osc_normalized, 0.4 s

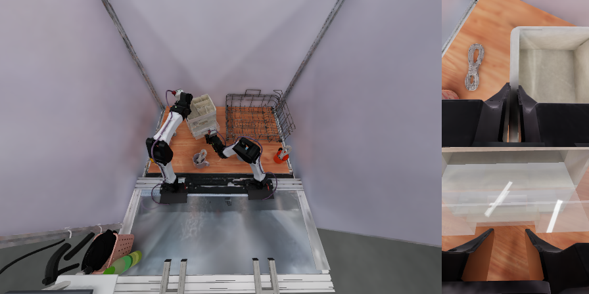R 403 57 77, 91 39 -14, 39 -92 0, 39. L 504 232 256, 77 35 -53, 41 -91 0, 8. Camera -164 3 936, 47 -4 -88, -4 -100 2

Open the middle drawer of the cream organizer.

[-0.003, 0.001, 0.004, 0.005, 0.004, 0.000, 0.06, 0.000, 0.000, 0.000, 0.000, 0.000, 0.000, 1.00]
